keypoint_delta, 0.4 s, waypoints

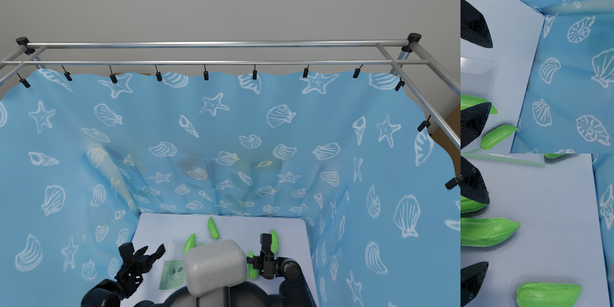R 90 1241 327, -15 92 35, 98 18 -5, 83. L -397 1110 359, 11 62 77, 97 -23 5, 79. Camera 1313, -2 77 64, 100 3 0

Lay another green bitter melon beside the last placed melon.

R495545501510503497488497502 L500500500505499500496501500
